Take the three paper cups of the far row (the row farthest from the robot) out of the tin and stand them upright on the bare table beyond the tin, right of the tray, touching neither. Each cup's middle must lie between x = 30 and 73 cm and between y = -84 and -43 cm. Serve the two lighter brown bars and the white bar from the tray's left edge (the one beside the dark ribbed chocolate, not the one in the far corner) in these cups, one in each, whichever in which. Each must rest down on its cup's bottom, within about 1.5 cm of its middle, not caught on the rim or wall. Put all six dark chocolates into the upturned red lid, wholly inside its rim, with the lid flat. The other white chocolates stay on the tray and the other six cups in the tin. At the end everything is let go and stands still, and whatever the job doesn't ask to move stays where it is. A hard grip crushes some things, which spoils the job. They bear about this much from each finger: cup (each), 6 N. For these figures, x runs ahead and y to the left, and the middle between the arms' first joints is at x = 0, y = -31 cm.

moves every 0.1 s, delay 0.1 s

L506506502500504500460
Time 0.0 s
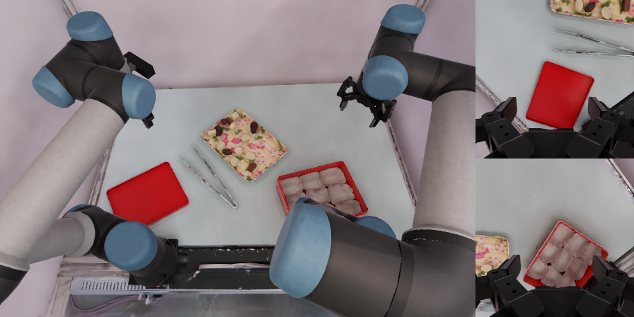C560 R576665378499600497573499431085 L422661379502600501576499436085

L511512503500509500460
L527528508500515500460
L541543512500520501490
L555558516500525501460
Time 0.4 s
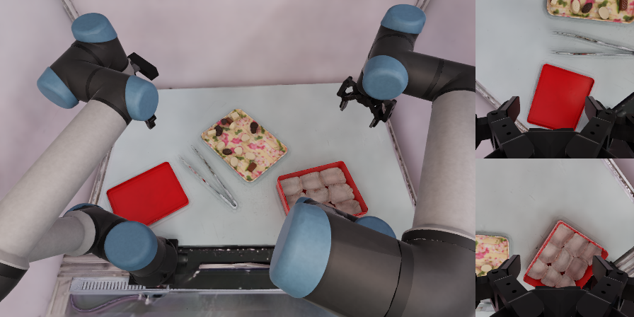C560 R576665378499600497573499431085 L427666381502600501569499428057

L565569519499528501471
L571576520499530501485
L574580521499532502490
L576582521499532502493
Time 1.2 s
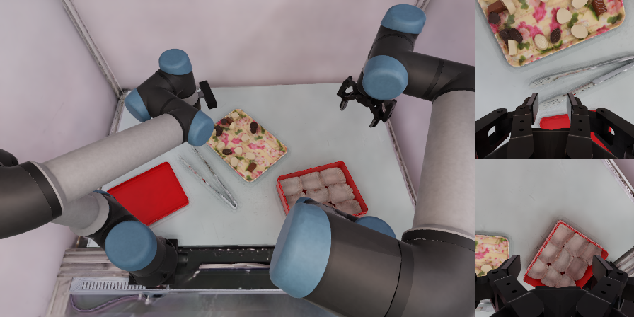C560 R576665378499600497573499431085 L460699392501600500529500404035

L571578519499521501500
L557565515499515501500
L545552512499509501500
L530535507500505501500
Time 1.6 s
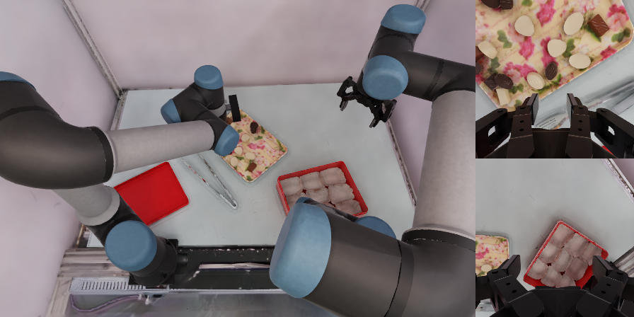C560 R576665378499600497573499431085 L477718397500600500512500401035

L518521504
L509512501
L504506500
L502503500
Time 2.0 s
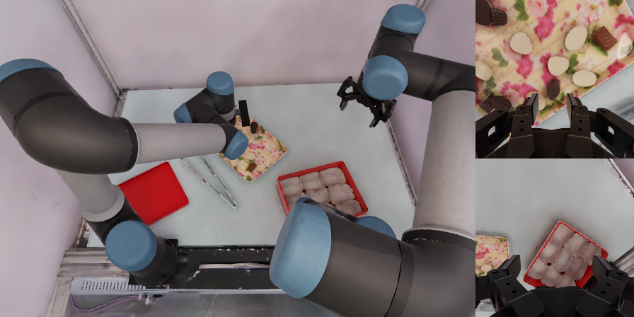C560 R576665378499600497573499431085 L481721398500600500511500401035

L500502500
L500502500
hold
hold
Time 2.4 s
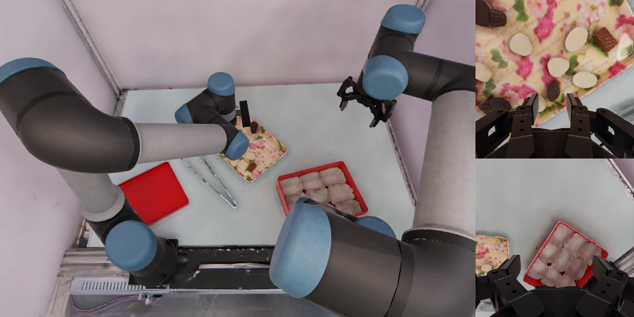C560 R576665378499600497573499431085 L481722398500600500511500401035

hold
L499508499500501500500
L499517499500502500500
L499529499
L498540499
L498538499
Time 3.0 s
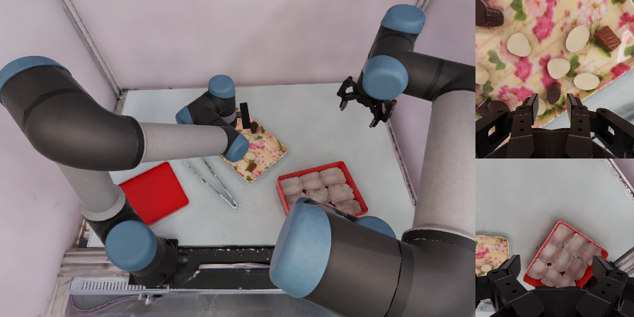C560 R576665378499600497573499431085 L481726398500600500510500400035

L498534498
L498524498
L498516498
L498510499
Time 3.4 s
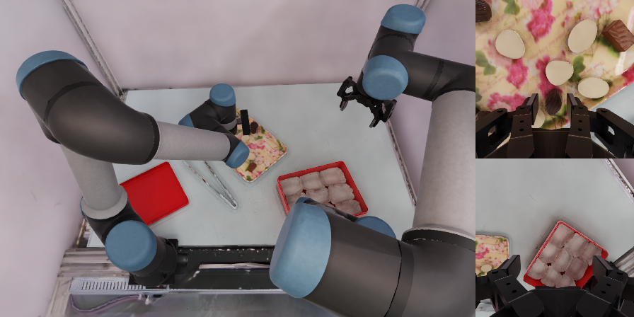C560 R576665378499600497573499431085 L481734398500600500509500400035

L498506499
L498503499499500500465
L498501499499500500465
L498501499499500500465
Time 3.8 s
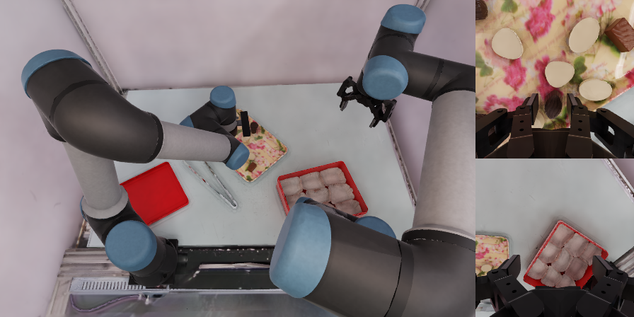C560 R576665378499600497573499431085 L481735398500600500509500400035

L498500499
L499500499500500500472
L499500499500500500479
L500500499500500500479
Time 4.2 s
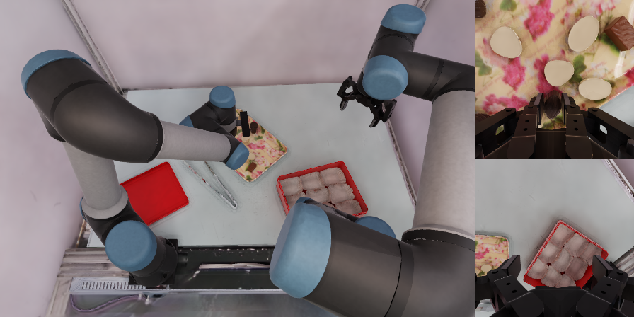C560 R576665378499600497573499431085 L480735398500600500509500400021

L500500499500500500479
L500491500
L500482500
L500465500
L501449501
L500451500
L499457500
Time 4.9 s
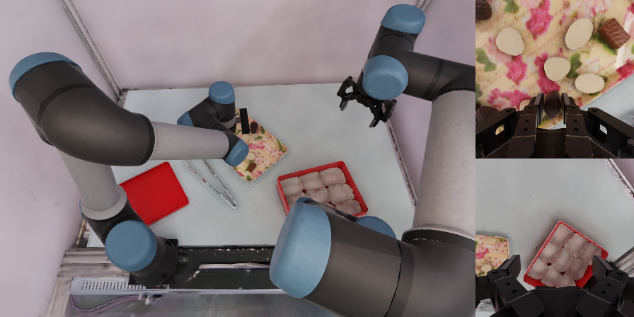C560 R576665378499600497573499431085 L480726397499600499509499400021

L488470495501496499490
L478481491501492499490
L456489482501483499490
L436493474501476500490
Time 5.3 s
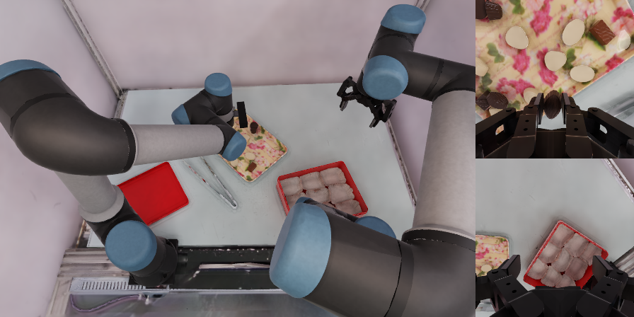C560 R576665378499600497573499431085 L476721396500600499513499401021

L420496467501469500490
L409497462501464500490
L403498459501462500490
L399498458501461500490
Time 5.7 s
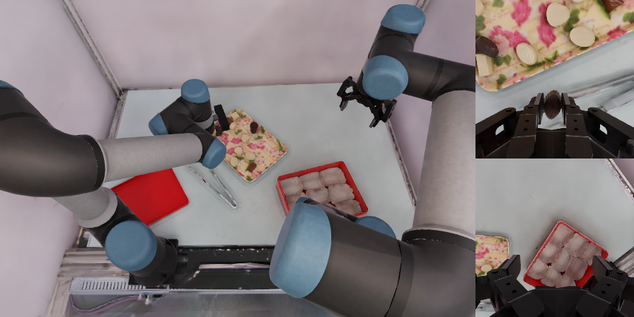C560 R576665378499600497573499431085 L457720388499600500538500408021

L400499458500463500490
L402499459500466500490
L418499465500474500490
L434500471501482499490
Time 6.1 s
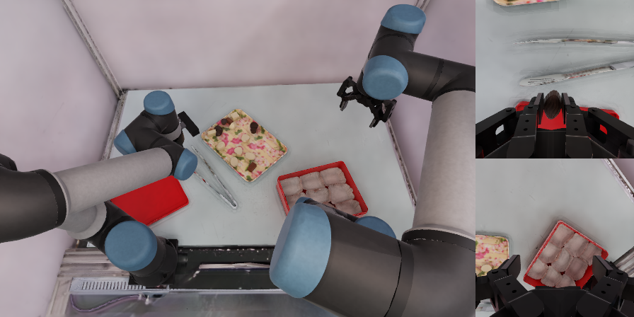C560 R576665378499600497573499431085 L431720377499600499566500424021

L456507480501489499490
L472515488501494500490
L485531493501497500490
L493545497
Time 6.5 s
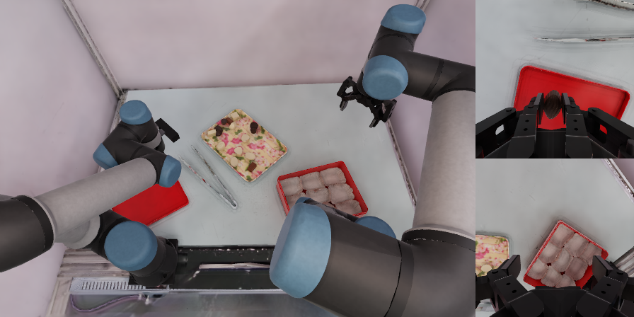C560 R576665378499600497573499431085 L423722373500600500571500429021

L497545499
L498541500
L499528500
L499517500
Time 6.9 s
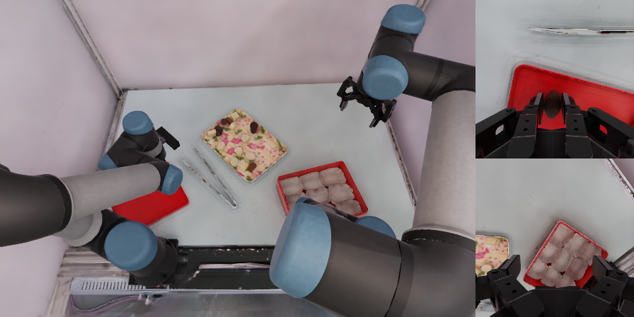C560 R576665378499600497573499431085 L422733372500600500571500429021

L499509501
L500505501
L500502501500500500514
L500501501500500500513
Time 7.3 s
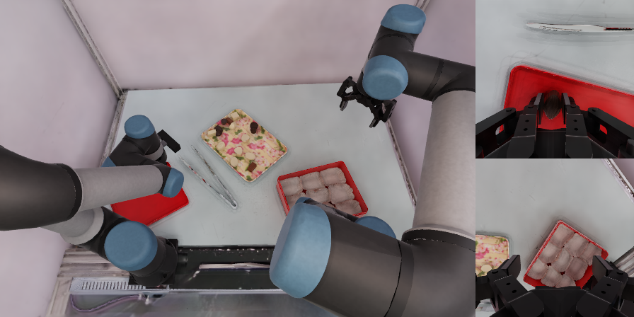C560 R576665378499600497573499431085 L422735372500600500571500429021

L500500501500500500513
L500499500500500500513
L500499500500500500513
hold
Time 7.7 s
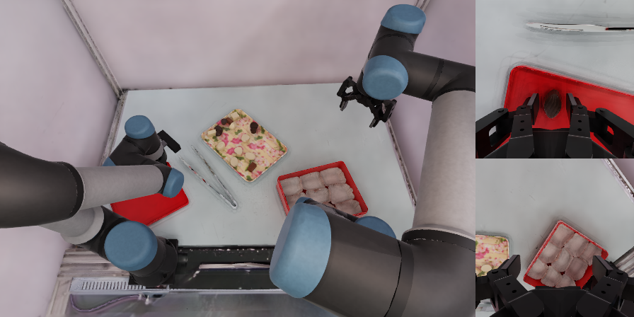C560 R576665378499600497573499431085 L422735372500600500571500429034

hold
L500489501
L501480501
L501465501
L501453501
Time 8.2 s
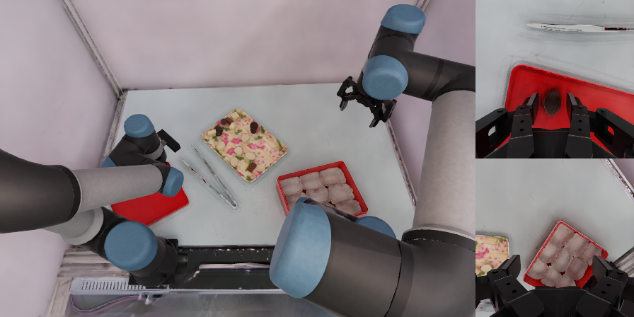C560 R576665378499600497573499431085 L422732372500600500571500429034

L503458502
L505467503
L517479510500496500500
L529489516500493500500
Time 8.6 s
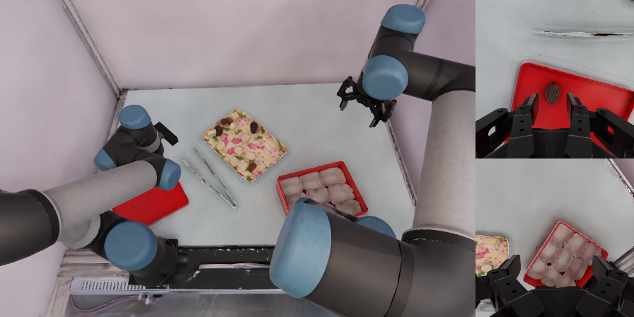C560 R576665378499600497573499431085 L423723373500600500572500430034

L552494529500487500500
L571497539500482500500
L586499547500477500500
L596500552500474500500
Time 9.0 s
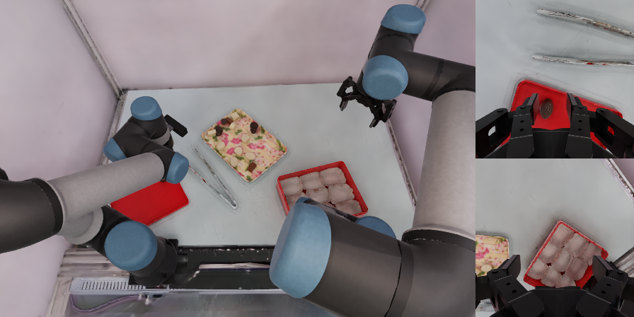C560 R576665378499600497573499431085 L437722382500600500580500441034

L601501555500471500500
L604501556500470500500
L605502556501469500500
L606502556501470500500
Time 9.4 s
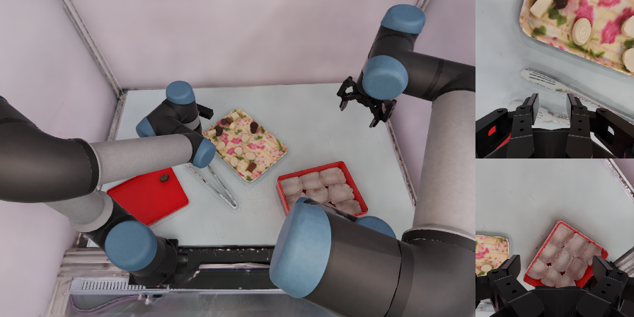C560 R576665378499600497573499431085 L461721396500600500593500462034

L606502556500471500500
L606502556500473500500
L602502554500477500500
L599502552500481500500
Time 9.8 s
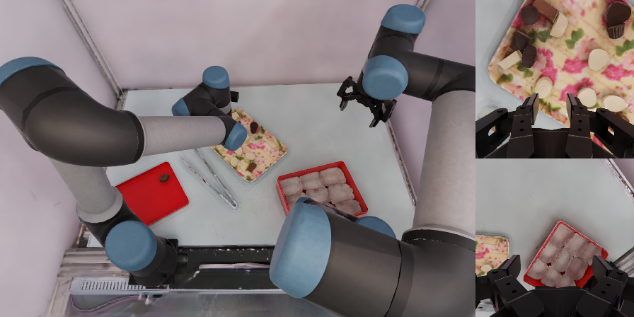C560 R576665378499600497573499431085 L486721410500600500599500484034

L582502543500487500500
L566503534500492500500
L544503522500495500500
L527503513
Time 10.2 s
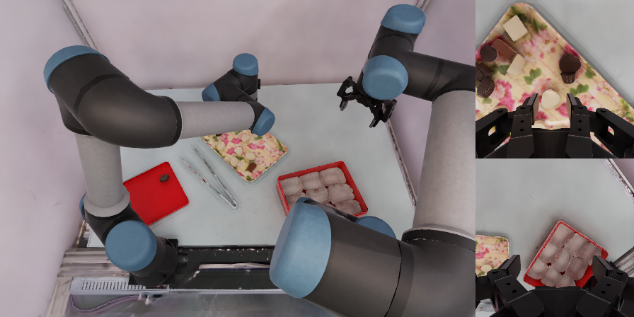C560 R576665378499600497573499431085 L501721418500600500600500492034

L515502506
L508502503
L504502501
L502502500
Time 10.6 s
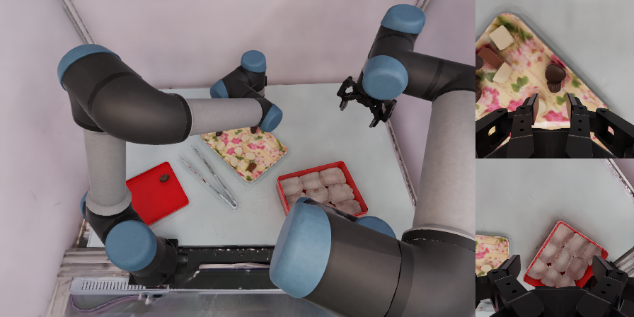C560 R576665378499600497573499431085 L505721420500600500600500494034

hold
hold
hold
hold
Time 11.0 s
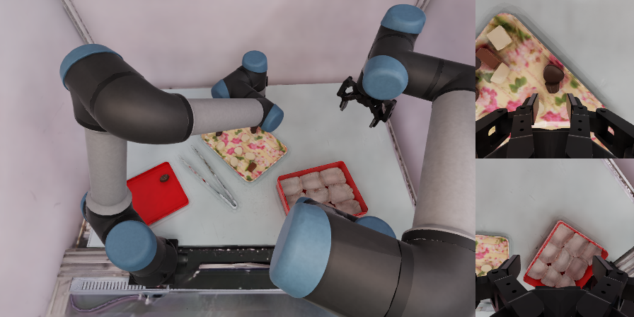C560 R576665378499600497573499431085 L505722420500600500600500493034

hold
L498508499500502500500
L498516499500503500500
L498528500
L499538500
L499537500
L499533500
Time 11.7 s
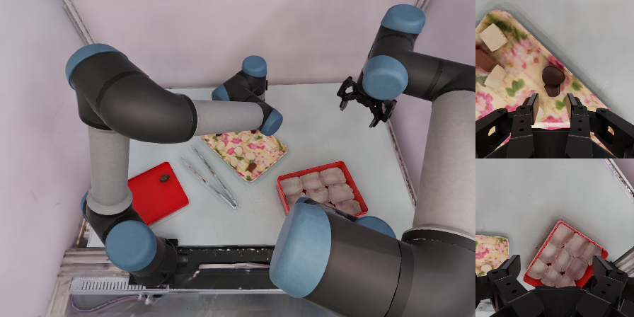C560 R576665378499600497573499431085 L505729420500600500600500491034

L499523500
L499515500
L499509500
L499505500
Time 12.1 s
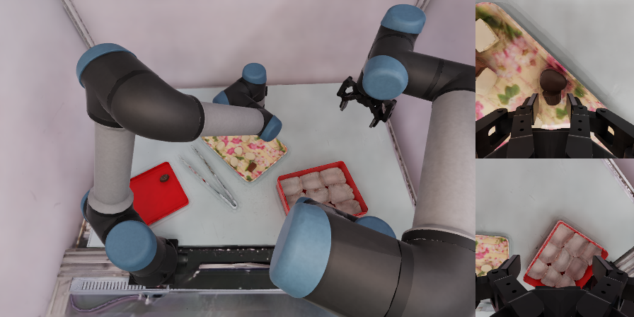C560 R576665378499600497573499431085 L505734420500600500600500491034

L499503500500500500466
L499500500500500500466
L499499500500500500466
L499498500
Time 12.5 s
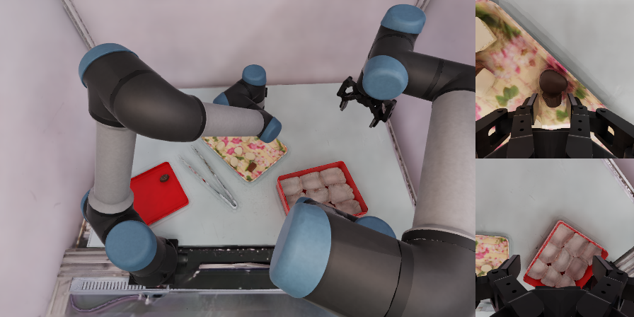C560 R576665378499600497573499431085 L505735420500600500600500491025

L499498500500500500473
L500498500500500500478
L500498500500500500478
L500498500500500500478
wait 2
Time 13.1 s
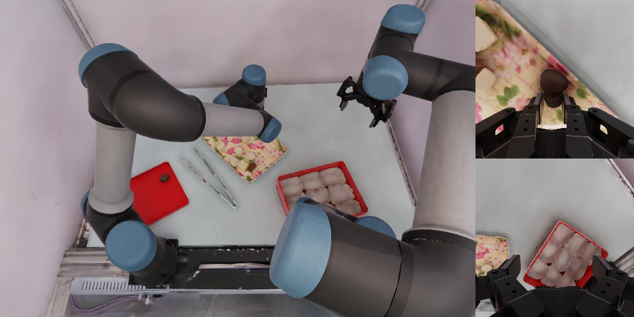C560 R576665378499600497573499431085 L505735420499600500600501491022

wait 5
L501490501
L500480501
L500463500
L500448500
L491453496
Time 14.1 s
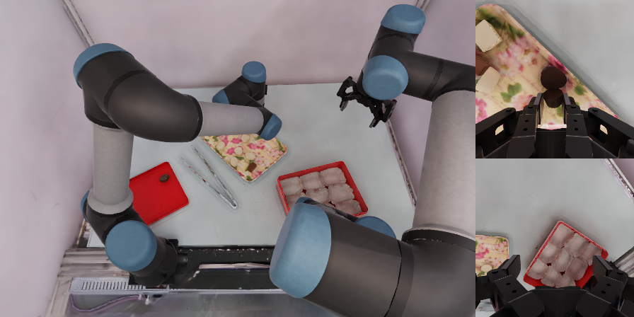C560 R576665378499600497573499431085 L505727420500600500600500491022

L482462492
L460476481
L440487471500499500490
L420494461
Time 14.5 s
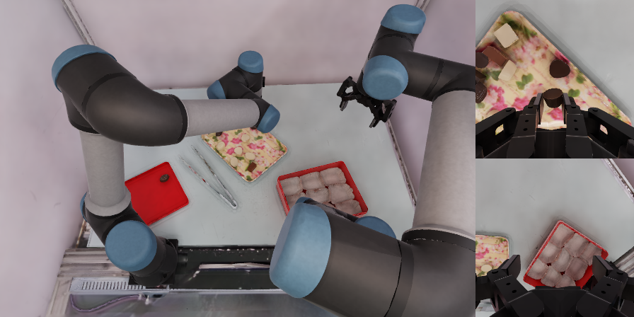C560 R576665378499600497573499431085 L497719416500600500600500491022

L407498454499498500490
L399500450499497500490
L394501448
L393502447
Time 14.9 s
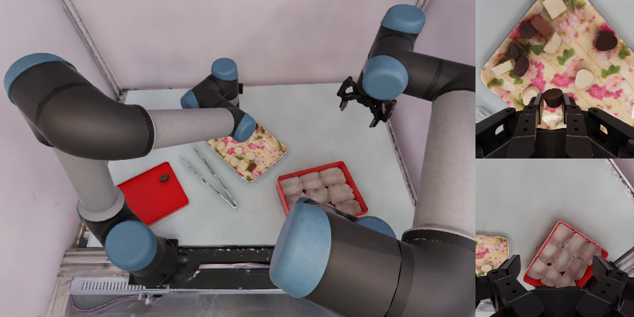C560 R576665378499600497573499431085 L474719405500600500600500493022

L392502446500497500490
L392503445
L392503445
L392503445500498500490
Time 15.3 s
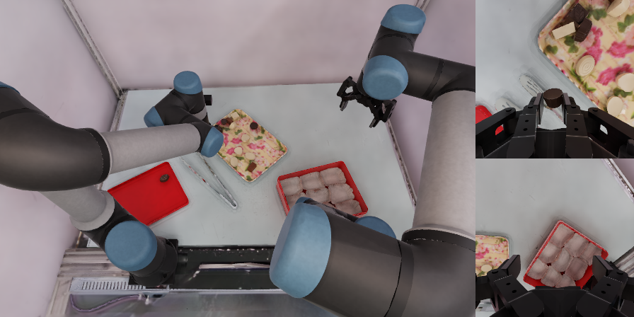C560 R576665378499600497573499431085 L451718394500600500600500495022

L392503445
L395502447500498500490
L398502448
L416508456
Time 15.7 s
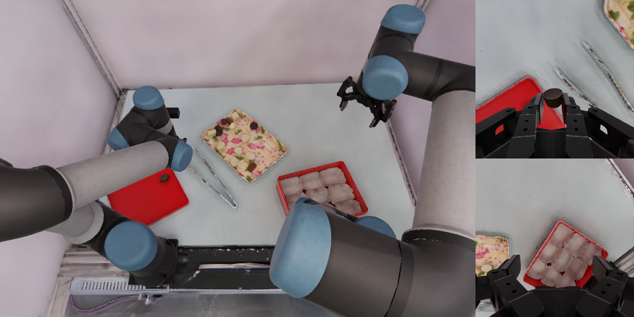C560 R576665378499600497573499431085 L425718381500600501600500496022

L432515463
L455532474
L472548483
L485549490
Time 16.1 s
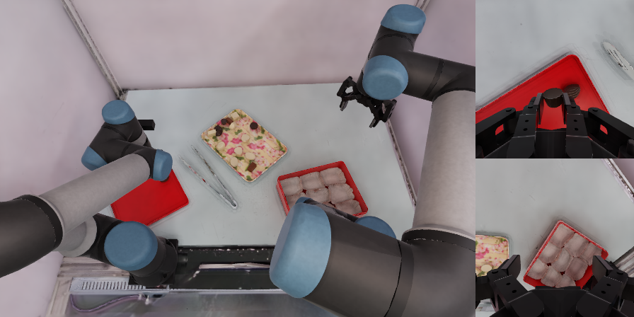C560 R576665378499600497573499431085 L410724373500600501600500497022

L492546494
L496533496
L498522497
L499513497
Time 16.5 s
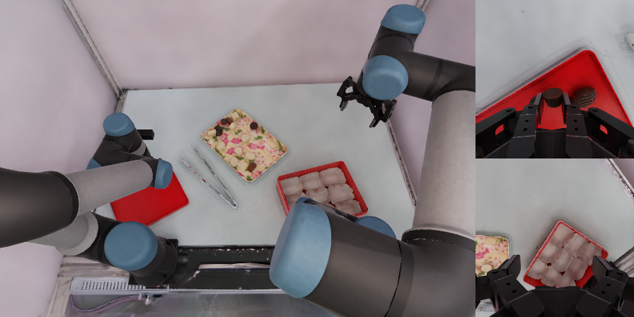C560 R576665378499600497573499431085 L408733372500600501600500497022

L499508497
L499505497499500500514
L499504497499500500513
L500503498499500500513
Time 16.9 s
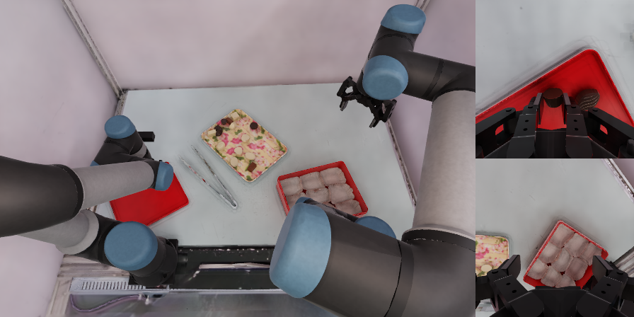C560 R576665378499600497573499431085 L408734372500600501600500497022

L500502498499500500513
L500501499499500500513
hold
hold
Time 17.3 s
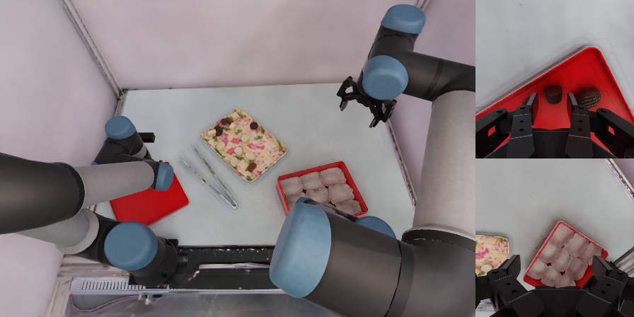C560 R576665378499600497573499431085 L408735372500600500600500497035

L500490501
L500481501
L505465504
L510453507501501500500
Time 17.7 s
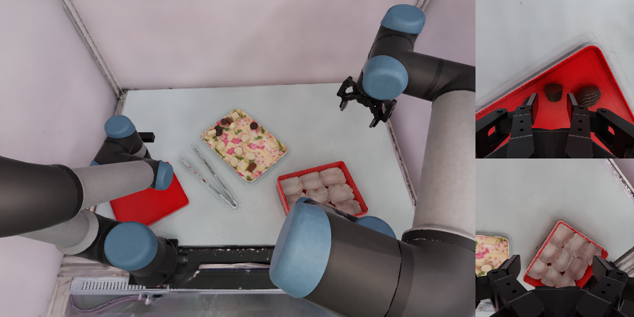C560 R576665378499600497573499431085 L408731371500600499600500497035

L527458516501506500510
L543467525501510500510
L563478536501515500510
L579487544501519500510
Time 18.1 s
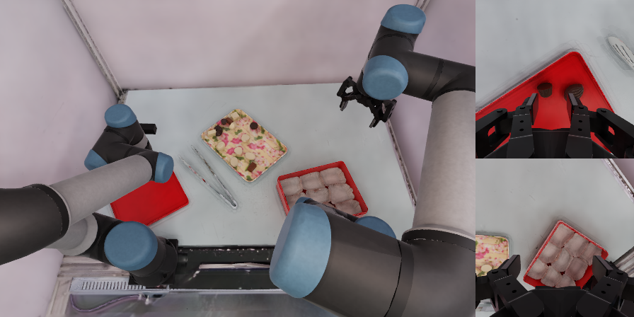C560 R576665378499600497573499431085 L415724375500600499600500492039

L590493550501523500506
L597496553501526500500
L601498555501528500500
L603498556501530500500
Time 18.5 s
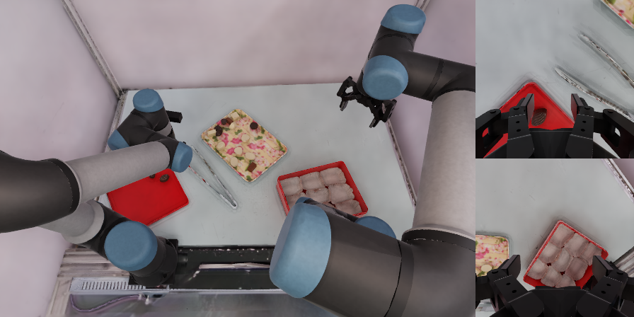C560 R576665378499600497573499431085 L439722389500600499595500470045

L603499556501530500500
L604499556501531500500
L603499556500530500500
L603500556500529500500
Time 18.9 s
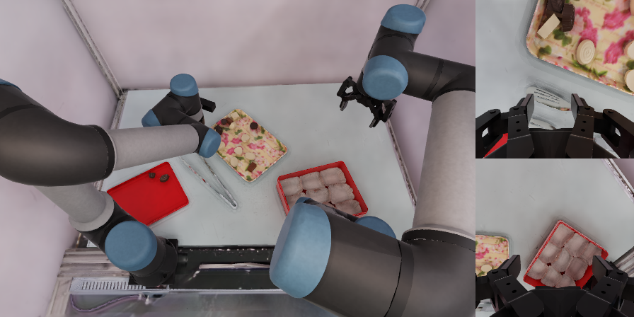C560 R576665378499600497573499431085 L463722403500600499585500447045

L603500556500527500500
L604500555500525500500
L600500553500520499500
L596499551501516499500
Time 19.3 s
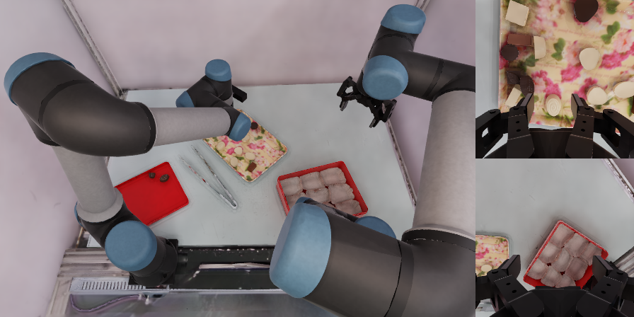C560 R576665378499600497573499431085 L484722415499600499573500432045

L580499542501510499500
L564499533501506500500
L543500522500503500500
L527500513
